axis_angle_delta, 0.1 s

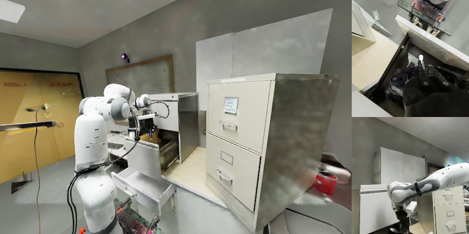R 506 158 355, -17 -23 -96, -53 84 -11, 10. Camera -176 -552 734, 81 54 -23, 54 -84 -5

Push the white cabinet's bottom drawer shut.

position: -3.1 0.1 3.3; rotation: 0.11 -0.18 0.98 13.8; gripper: 0.0
